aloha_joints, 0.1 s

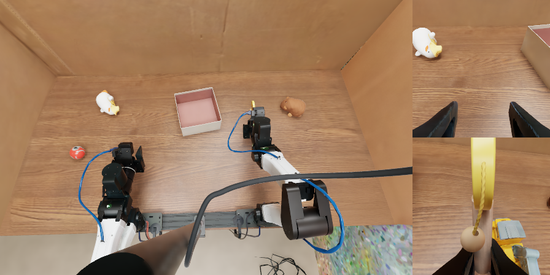R joints 5 83 34 13 9 -2, 396 -245 117, 82 -9 -56, -2 -99 13, 12. L joints 0 29 13 -7 0 1, 266 249 157, 92 -1 -39, -1 -100 0, 48. Camera 5 -16 893, 38 -3 -92, -4 -100 1
[0.005, 0.506, 0.227, -0.114, 0.003, 0.016, 0.51, 0.084, 1.440, 0.600, 0.234, 0.155, -0.042, 0.13]

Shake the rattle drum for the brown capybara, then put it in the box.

[0.005, 0.506, 0.227, -0.114, 0.003, 0.016, 0.52, 0.195, 1.428, 0.723, 0.095, 0.221, -0.052, 0.00]
